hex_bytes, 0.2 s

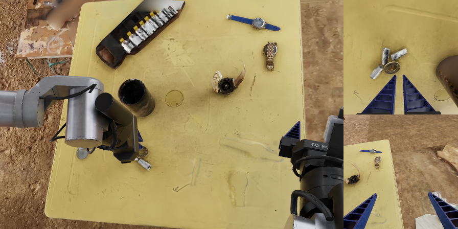R 158 691 181, 19 57 80, 97 2 -25, 103. L -268 820 206, 1 100 1, -10 -1 99, 15. Camera 857, -21 93 32, 98 22 0

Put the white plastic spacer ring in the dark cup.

80080080080080080000080E7F3807807806809DE1
